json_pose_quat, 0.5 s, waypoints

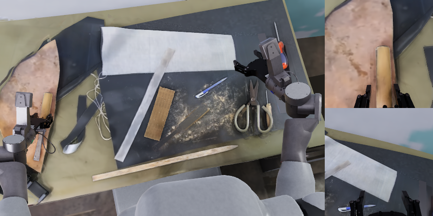R 459 -330 211, 76 23 -60, 27 -96 -2, 70. L 450 395 53, 55 -16 -82, -27 -96 0, 44. Camera 108 28 1301, 22 -5 -97, -21 -98 0
{"right": {"position": [0.459, -0.330, 0.211], "rotation": [0.070, -0.888, -0.117, -0.440], "gripper": 0.070}, "left": {"position": [0.450, 0.395, 0.053], "rotation": [0.041, 0.944, -0.132, 0.298], "gripper": 0.044}}

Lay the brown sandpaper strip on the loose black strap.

{"left": {"position": [0.439, 0.382, 0.097], "rotation": [0.043, 0.944, -0.135, 0.298], "gripper": 0.070}}
